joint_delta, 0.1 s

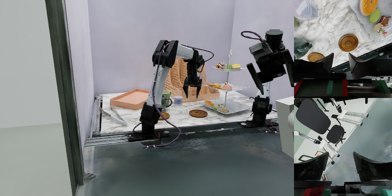R joints 140 61 62 -21 -5 27, -282 -91 297, -76 56 -34, 65 61 -45, 88. L joints -54 110 96 -60 -2 -23, 236 -19 112, 19 -19 -96, -50 -86 7, 53. Camera -875 492 478, 93 -19 -30, -20 -98 0

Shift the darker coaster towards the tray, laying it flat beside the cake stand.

L493526481495477483501
